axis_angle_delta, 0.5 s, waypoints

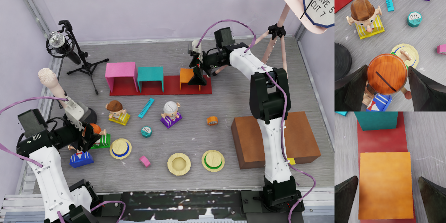R 502 -61 74, 9 87 -49, 100 -9 2, 86. L 210 284 171, 64 -57 -51, -67 -74 0, 56. Camera -167 13 957, 49 3 -87, -2 -100 -4

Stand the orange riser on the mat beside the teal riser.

right position: -0.3 -0.1 -0.5; rotation: -0.21 0.98 0.02 1.3; gripper: 8.7
left position: 0.0 0.0 0.0; rotation: -0.02 -0.84 -0.55 0.2; gripper: 1.5
